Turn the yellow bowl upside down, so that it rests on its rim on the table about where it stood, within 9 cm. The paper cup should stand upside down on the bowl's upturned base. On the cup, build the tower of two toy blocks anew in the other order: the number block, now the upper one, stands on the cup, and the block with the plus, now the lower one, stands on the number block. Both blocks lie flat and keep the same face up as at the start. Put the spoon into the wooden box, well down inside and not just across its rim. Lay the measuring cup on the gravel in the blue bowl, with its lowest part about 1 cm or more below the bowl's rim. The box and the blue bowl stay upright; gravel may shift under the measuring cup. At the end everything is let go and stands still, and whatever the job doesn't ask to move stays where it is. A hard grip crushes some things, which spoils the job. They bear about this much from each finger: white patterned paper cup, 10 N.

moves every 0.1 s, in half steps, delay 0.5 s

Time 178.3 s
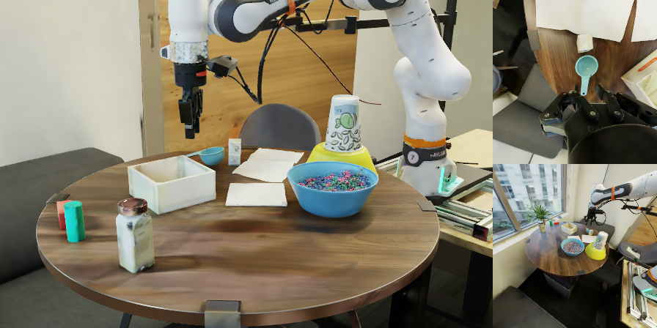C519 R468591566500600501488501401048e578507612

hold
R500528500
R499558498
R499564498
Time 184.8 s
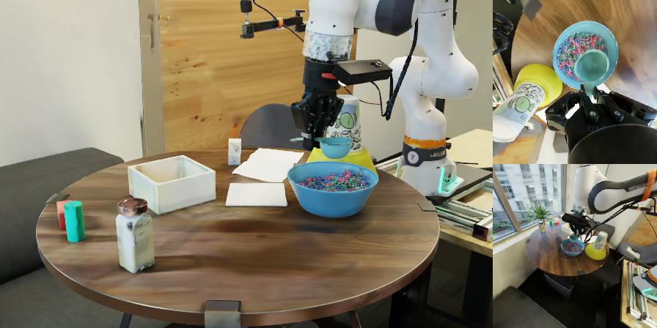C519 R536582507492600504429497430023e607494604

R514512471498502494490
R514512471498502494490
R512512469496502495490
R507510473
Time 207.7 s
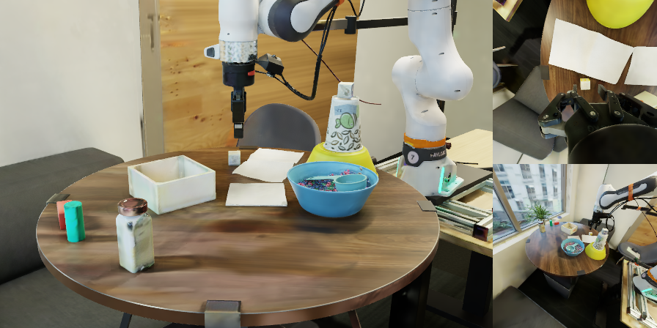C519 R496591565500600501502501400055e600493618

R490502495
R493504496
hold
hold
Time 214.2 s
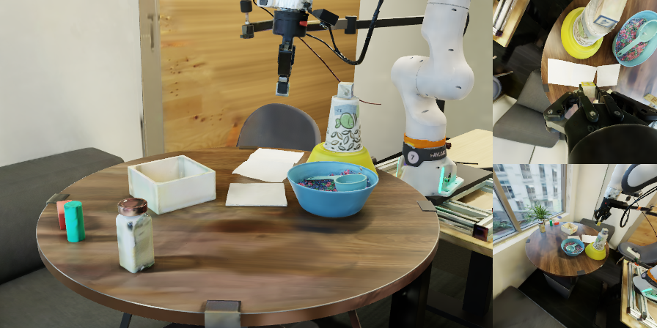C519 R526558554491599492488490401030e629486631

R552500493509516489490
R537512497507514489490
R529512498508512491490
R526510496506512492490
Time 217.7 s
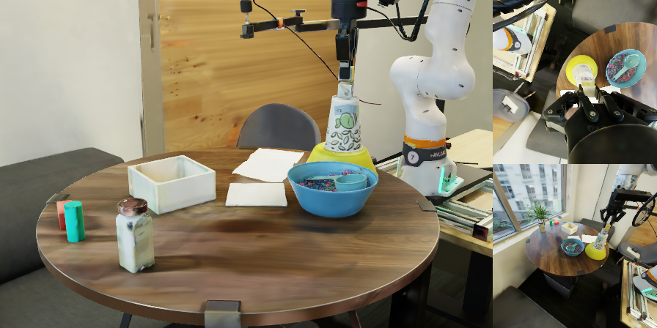C519 R556552547502600502467503406030e637486633

R505500503499500502525
R502500501500500500517
R502500499500500500508
hold
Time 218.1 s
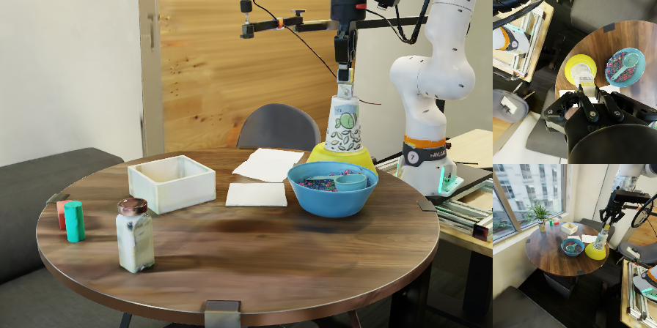C519 R555553547501600501466501406030e637486634

hold
hold
hold
hold
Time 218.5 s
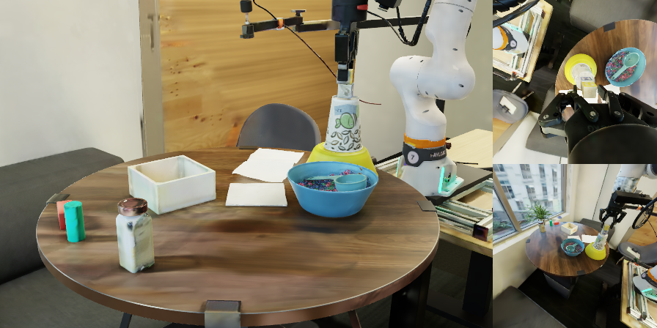C519 R556554547500600500466500406055e639486634

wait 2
R498464499
R498430499
R501392502500500500533
R505368509501500498533
R515372523501500498531
R521384535503500497521
R518424532503500497511
R510456526
R503480518
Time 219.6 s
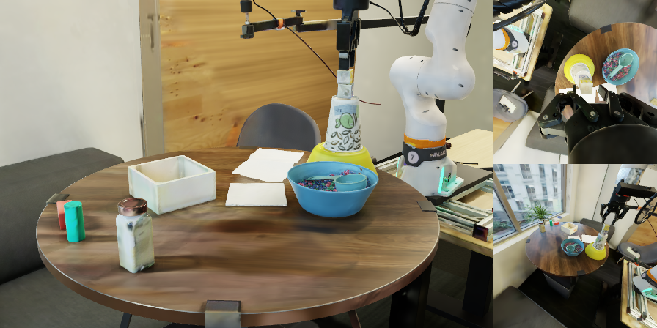C519 R556543546499600499467499406067e639486635

R500492515505500494500
R500496515505500494500
R500494513
R497494509
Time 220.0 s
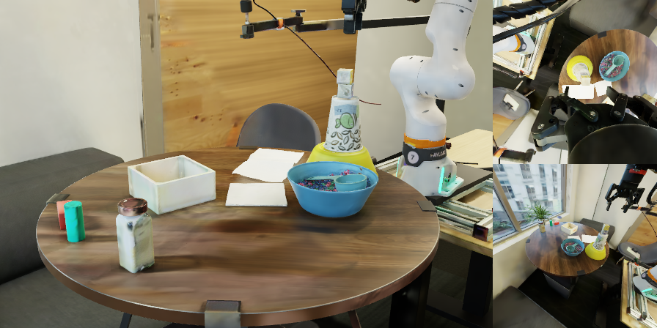C519 R559529549498600499467498406088e640486635

R495494506
R496496501
hold
hold
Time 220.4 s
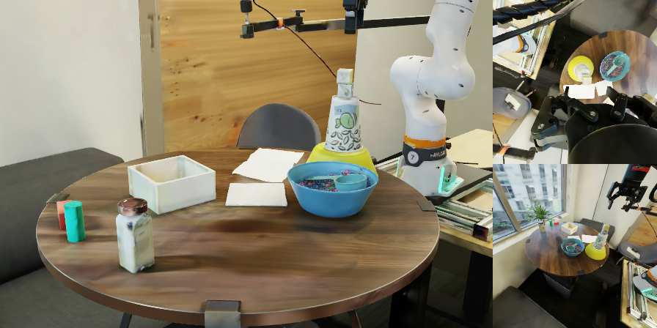C519 R560529550499600500466500406088e640486635

hold
hold
hold
hold
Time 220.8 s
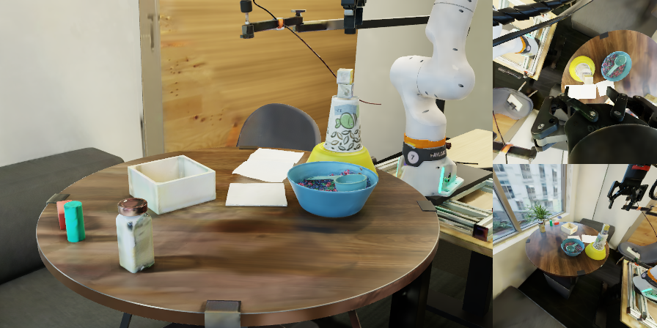C519 R559528551501600500466501406088e639486635

hold
hold
hold
hold
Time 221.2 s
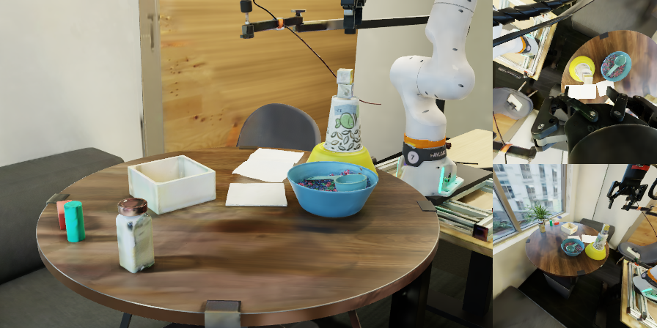C519 R559528551501600501466501406088e638486634

hold
hold
hold
hold
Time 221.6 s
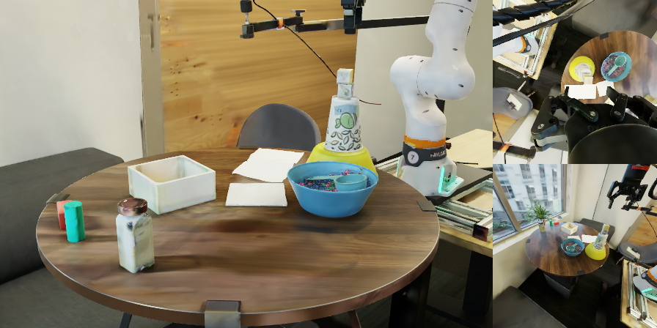C519 R559528551501600501467501406088e638486634

hold
hold
hold
hold
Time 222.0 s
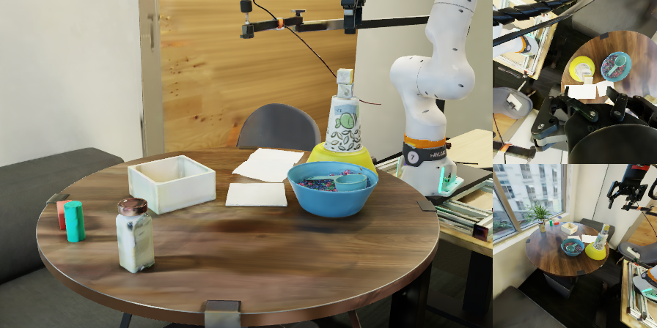C519 R559528551501600501467501406088e638486634

done
